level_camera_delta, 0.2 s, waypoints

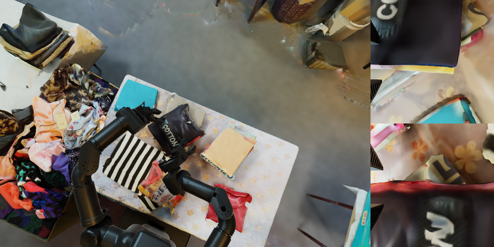R 40 1293 57, 47 76 45, -52 -17 83, 44. L -142 1286 221, 48 87 12, -52 17 84, 44. Camera 1389, 0 99 14, 100 0 0

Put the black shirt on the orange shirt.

R500507500500500500502 L500507495499500501501
